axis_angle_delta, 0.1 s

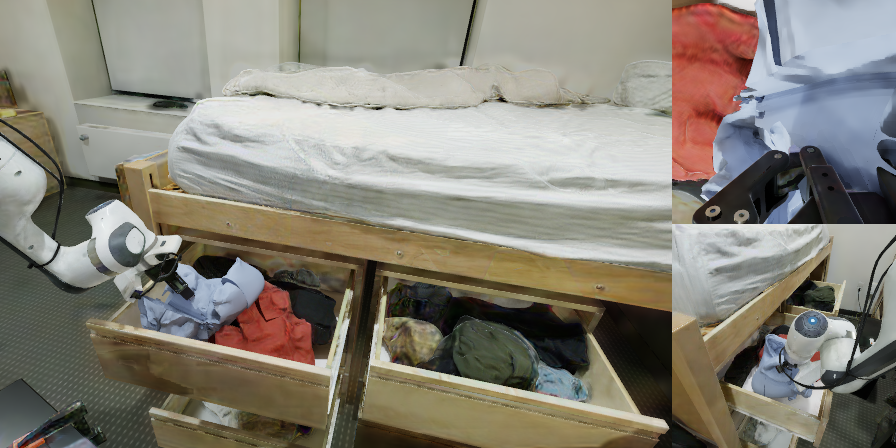R 560 251 -477, 35 -29 -89, 33 93 -18, 23. Camera 63 -437 199, 79 40 -47, 48 -87 7

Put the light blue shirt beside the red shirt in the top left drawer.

position: 0.0 0.0 0.0; rotation: -0.63 0.77 -0.08 0.5; gripper: 5.7
